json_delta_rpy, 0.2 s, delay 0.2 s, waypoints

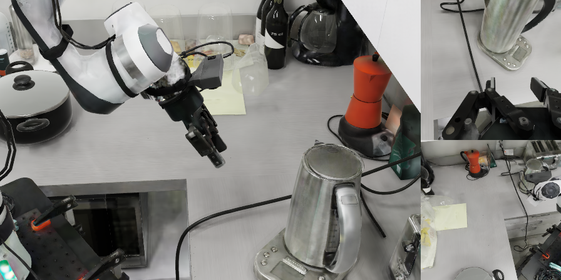R 446 -144 234, 31 -49 -82, -69 -70 16, 61. Camera -119 -788 911, 51 62 -60, 77 -64 0

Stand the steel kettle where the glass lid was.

{"arm": {"position": {"x": -8.9, "y": -57.6, "z": -10.0}, "rotation": {"roll": 1.0, "pitch": -0.7, "yaw": 0.4}}}
